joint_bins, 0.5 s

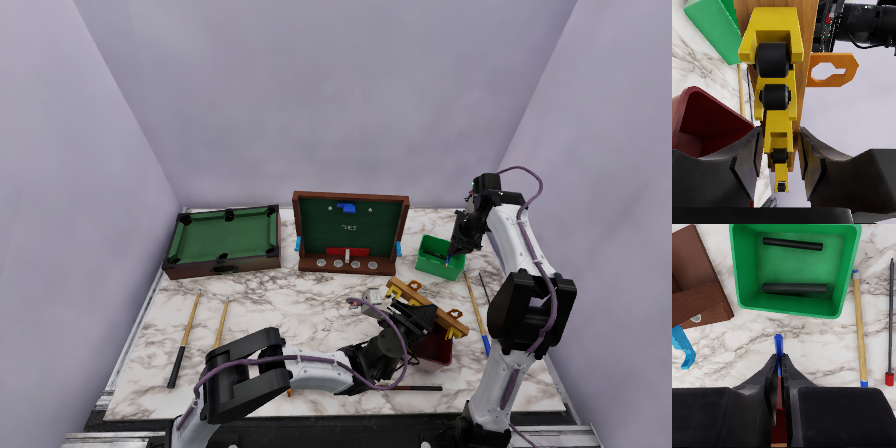R joints -10 115 111 -64 -7 13, 437 -346 161, 39 7 -92, -31 -93 -20, 6. L joints -73 122 71 47 -40 -75, 254 -234 162, 84 -54 -4, -13 -28 95, 32. Camera -96 -5 840, 68 -2 -73, -2 -100 1

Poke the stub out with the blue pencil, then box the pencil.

135 137 123 178 144 96 0 128 128 128 128 128 128 0
